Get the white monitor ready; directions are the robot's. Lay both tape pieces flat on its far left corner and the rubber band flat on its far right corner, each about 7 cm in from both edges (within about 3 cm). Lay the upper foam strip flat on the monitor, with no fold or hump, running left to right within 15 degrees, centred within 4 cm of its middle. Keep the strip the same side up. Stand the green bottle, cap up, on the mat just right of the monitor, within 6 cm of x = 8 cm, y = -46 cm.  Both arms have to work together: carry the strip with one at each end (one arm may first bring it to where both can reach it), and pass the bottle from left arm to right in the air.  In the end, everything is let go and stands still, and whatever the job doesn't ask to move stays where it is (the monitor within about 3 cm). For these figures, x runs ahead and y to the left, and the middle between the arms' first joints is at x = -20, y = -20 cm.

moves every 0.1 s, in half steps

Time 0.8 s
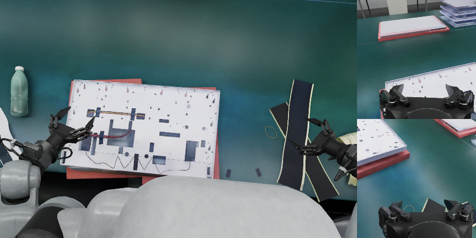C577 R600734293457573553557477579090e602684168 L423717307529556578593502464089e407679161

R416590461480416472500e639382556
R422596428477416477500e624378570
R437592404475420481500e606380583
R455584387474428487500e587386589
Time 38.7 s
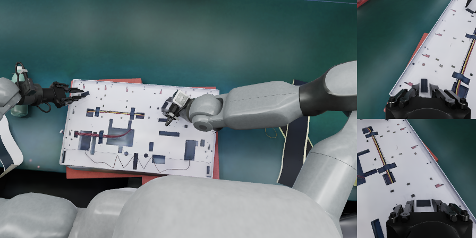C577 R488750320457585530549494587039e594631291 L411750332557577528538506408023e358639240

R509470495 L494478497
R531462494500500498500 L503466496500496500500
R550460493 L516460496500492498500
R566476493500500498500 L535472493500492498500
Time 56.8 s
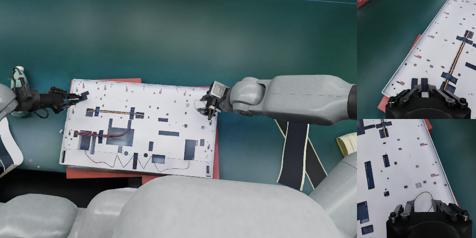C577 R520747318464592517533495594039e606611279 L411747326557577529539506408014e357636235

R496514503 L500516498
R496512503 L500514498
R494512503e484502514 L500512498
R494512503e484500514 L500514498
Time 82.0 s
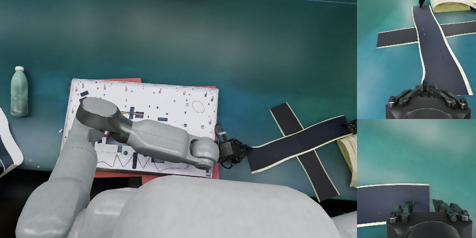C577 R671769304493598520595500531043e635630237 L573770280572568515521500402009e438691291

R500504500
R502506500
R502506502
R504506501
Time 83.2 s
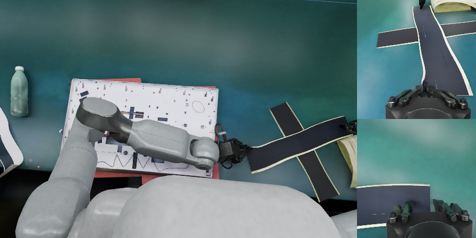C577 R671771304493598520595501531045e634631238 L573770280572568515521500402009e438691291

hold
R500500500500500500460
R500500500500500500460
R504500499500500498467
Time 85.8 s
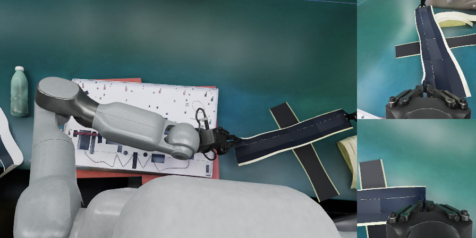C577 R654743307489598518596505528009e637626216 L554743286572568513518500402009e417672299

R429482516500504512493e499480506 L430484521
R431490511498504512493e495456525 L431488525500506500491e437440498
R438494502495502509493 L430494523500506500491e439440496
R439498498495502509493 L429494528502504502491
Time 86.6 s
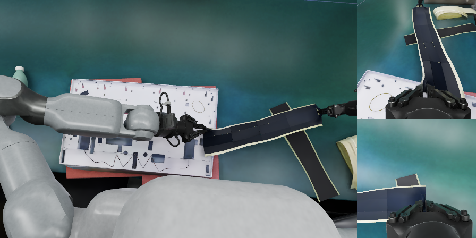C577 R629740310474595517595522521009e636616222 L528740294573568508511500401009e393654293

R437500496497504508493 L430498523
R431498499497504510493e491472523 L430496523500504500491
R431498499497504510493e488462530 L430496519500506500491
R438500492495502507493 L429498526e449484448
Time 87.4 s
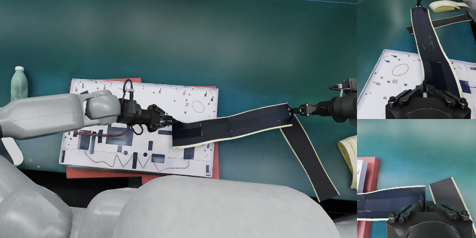C577 R600739310462591518592536513009e632607229 L499739301574567502503500400009e372644274

R433504485497504506493 L428500520500504502491
R428502489499504508493e489480522 L428500518
R426500492499504508493e486474528 L428500522500504500491e473496449
R433504485497502504493 L428502518500504500491e475500451
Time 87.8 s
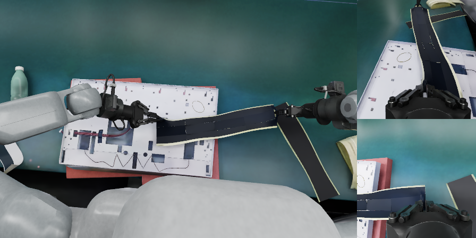C577 R587739308458589518591540510009e631604233 L485738303574568499499500400009e366641265

R427502486497504504493 L428500522502504502491
R426500488499504504493 L428500520
R424500488499504506493e493494521 L428500520502504500491
R426502488499504506493e493496523 L425502516
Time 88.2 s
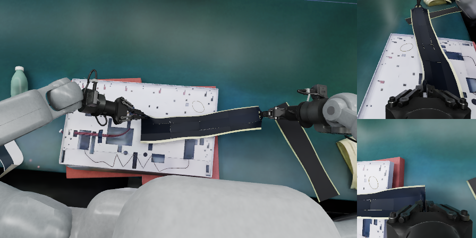C577 R573739307456588520590544506009e630604235 L471738306574567497495500400009e363640257

R427504484499502504493 L425502516500504502491
R425504484499504504493 L427502516
R425504482 L428502518500504502491
R425502480498502502493 L425502514
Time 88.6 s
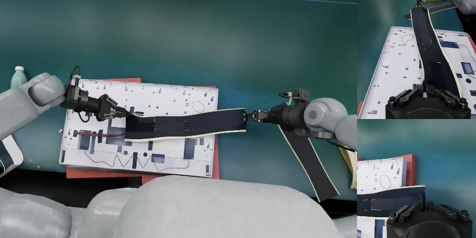C577 R559739305455587521589546503009e629604239 L457738308573568494491500400009e361638252

R423502480499504504493 L425502514502504500491e492506473
R423504480 L425502514e493506477
R425504480498504502492 L425504514500502502491
R425504480498504502492 L427502512500504502491
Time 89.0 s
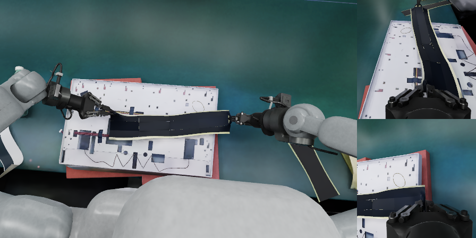C577 R545739303454586524588547499009e627605246 L443739309573568491488500401009e360638248

R422504476499502504492 L427500514500504502491
R424504476499502504492 L425502516500504502491
R424506476496504503492 L425502516
R424506478496502503492 L427502516502502500491
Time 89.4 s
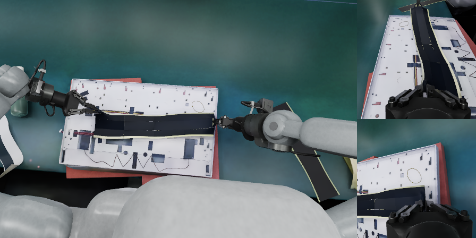C577 R531739301453585525587549496009e623608255 L429739310573568488484500401009e360638247

R429514479498500502493e479530555 L433510513500502500491
R439522480498500502492e480538549 L441518510500502502491
R459518481 L464516505
R472522488 L474522503e503516506
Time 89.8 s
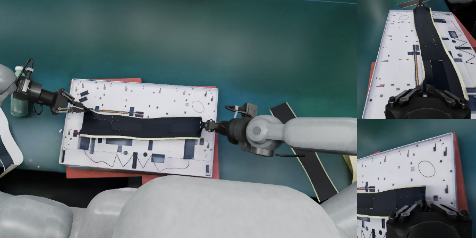C577 R521742299452584525586551495009e620613264 L420742312572568488483501401009e360639248

R479526495 L480526503e503518510
R481528494500502500492e491534523 L480526501
R487520494e501530510 L488516504
R491518493 L492514503
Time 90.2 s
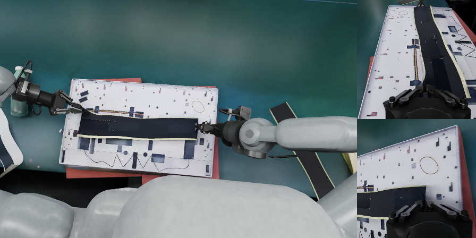C577 R517746298452584526586551495009e618617268 L416746312572568488483501401009e360641249

R494516501 L494514501
R494516501 L494514501
R494514499 L496512503
R496512499e504520499 L496512503
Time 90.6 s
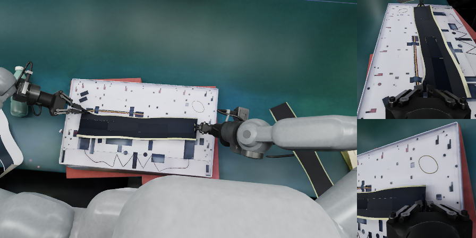C577 R516749298452584526586550495009e617620270 L415748312572568488483500401009e361642251

R496510499e506520497 L496512501
R496512499 L496512501
R496510499 L496510501
R498506498498500500521 L498506502500502500520
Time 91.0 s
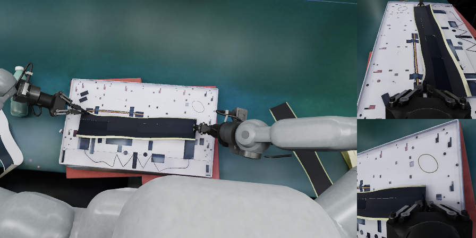C577 R516750298452584526586550494010e617622270 L414750312572568488483500402010e361642251

R498502498498500500521 L500502502500502500520
R498502500500500500518 L502500500500500500517
R500502500500500500506 L500500500500500500505
hold
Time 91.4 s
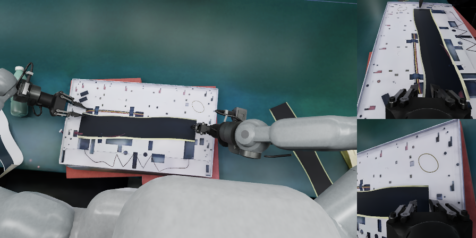C577 R516751298452584525586551495028e617622270 L415750313572568487482501402027e361643252

hold
hold
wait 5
R502488500 L494484501
R504476497 L488468502
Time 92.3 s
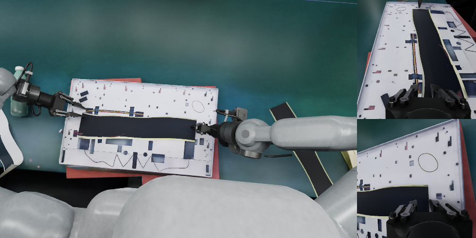C577 R516750298452584525586551494028e618622269 L414748312572568487482500402027e361642251

R508460499 L475452509500494500500
R512452496 L465444511500488500500
R511450507508498501500 L451460511499476504506
R510450513513496504500e533488447 L443476510495468507506
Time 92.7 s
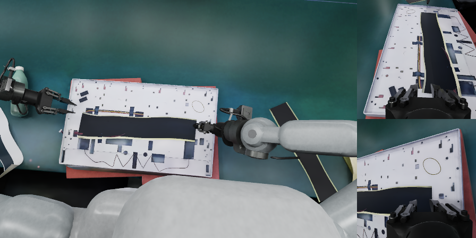C577 R517741298451583526586551497028e622617263 L406740314572569494494498400030e359639244

R508456517515494506507e533496445 L443490508495464507509
R505458526517496508507 L443492510497462506506
R504462530521494509510 L442496506495462507509
R504466532523492509507 L442498506493464507506
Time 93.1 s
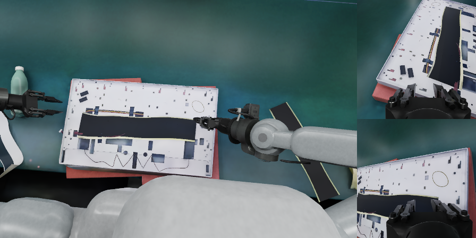C577 R518733303445576535582556509037e627617253 L394739315568573510520494402040e357635235

R506470529521494509510 L444500505495464507509
R504470532521494509507 L443502508495464507506
R507468535521494507509 L442504504493464507508
R507468535523494507506 L442506504495462507506
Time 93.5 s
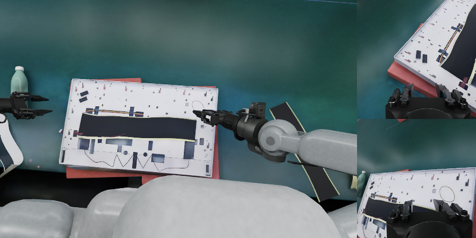C577 R518727309438566542578558523048e630618247 L382740318560577523545492411050e357633229

R507468535523492509509 L442506502495462507508
R506470533521492509506 L443508500493464507506
R509470537521494507509 L444508503493464507508e500480486
R507470535523494509507 L442510504495464507506e500480488
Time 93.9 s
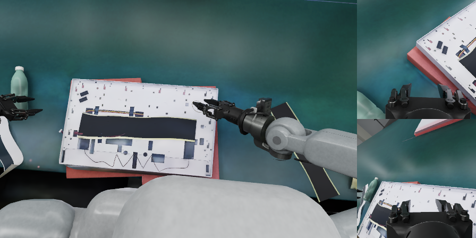C577 R518720316431554548572559537057e632620243 L371741319548581535568491427059e357630224

R505470534523492509510 L441510500493464507508
R506476531521492507507 L442510502493464507506
R506474531521494507509 L442510504495464507509
R505472534521494509506 L444512501493464507506
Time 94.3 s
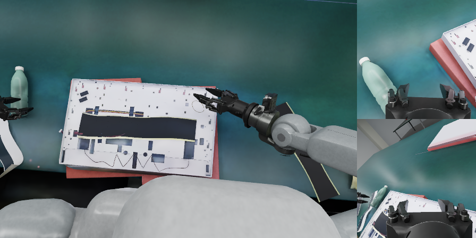C577 R519713322425541552566556550067e633622242 L359743320534584542585492447068e357629222

R504472532521492509509 L441512500493464507508
R504474532523492507506 L444510501495464507506
R502472532523492507509 L442510502495464509508
R502472530521490507507 L442510502493464507506
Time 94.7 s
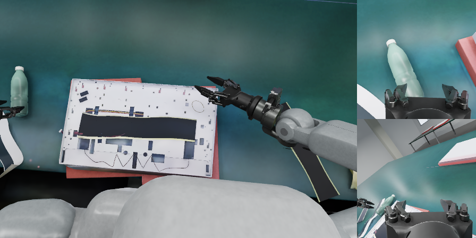C577 R519707328420528553559551563077e632623244 L347746321518588545596495472077e357628221

R502476530519492508510 L448508503495466507508
R501480526517494506507 L454506504495472507506
R498486518515494504500 L468506502497478504500
R499492510508496501500 L482502504498488502500e499494510
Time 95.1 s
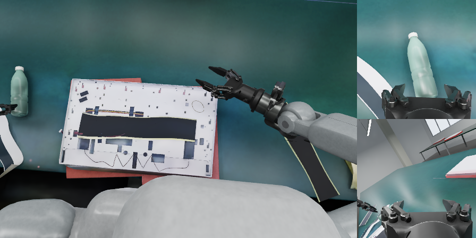C577 R520703333417519552554546571084e631625247 L339747321507589545599497490084e357629221

R499496508506498501505 L484504500498490502505e499494510
R497490508506496503505 L480504503498490502505
R499492508506496503500 L480504501498490502500
R499494510506498501500 L484502500498490502500
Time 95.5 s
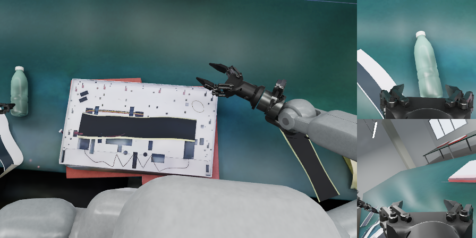C577 R520701335415515551552544574089e631625249 L336748321502590544600499497088e357628223

R499496506 L488502500498492502500
R497494504504498501500e503512496 L490502501498494502500
R499492504506498501500e503516496 L490502503498494500500
R503496506504498501500 L488500502498492500500
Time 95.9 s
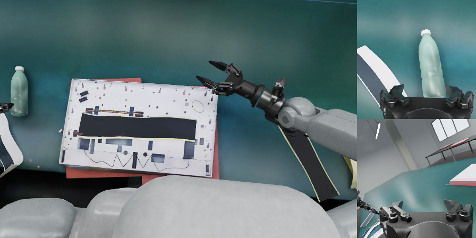C577 R519700336414513550551542576089e631627249 L334749321500590543600499502088e357628223

R501496506 L488500502500494502500
R501498504 L494498503
R496498501
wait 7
L507508507500496500500
